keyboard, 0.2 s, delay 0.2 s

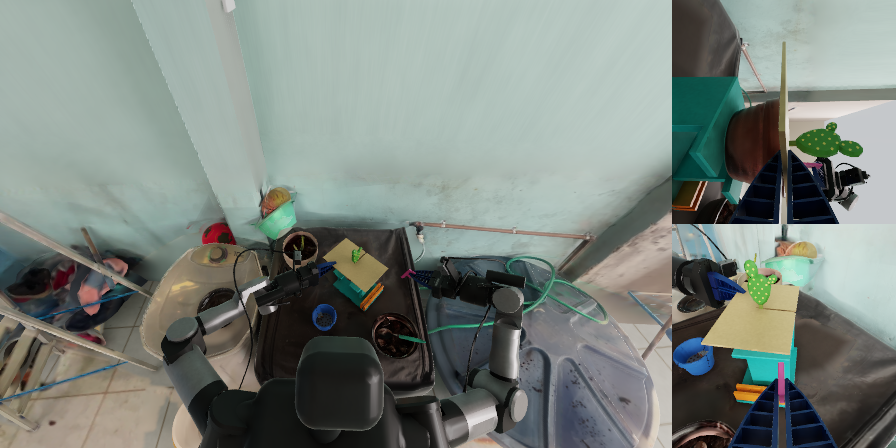R 286 814 488, -77 38 51, 55 0 83, 5. L 3 870 563, 88 3 47, 2 -100 1, 4. Camera 1063, 1 75 66, 100 -1 0

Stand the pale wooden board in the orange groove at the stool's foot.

R> x5 L> a15 r1 s18 x4
